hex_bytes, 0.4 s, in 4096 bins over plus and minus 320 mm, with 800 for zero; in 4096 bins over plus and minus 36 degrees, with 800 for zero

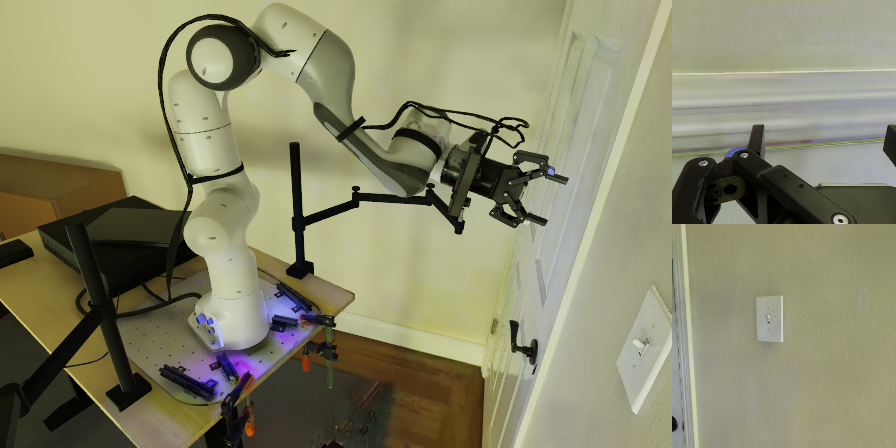R 416 313 680, 82 16 -56, -13 99 9, 83. Camera 734, 0 46 89, 100 0 0

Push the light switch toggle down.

92C8068587C78DB822010
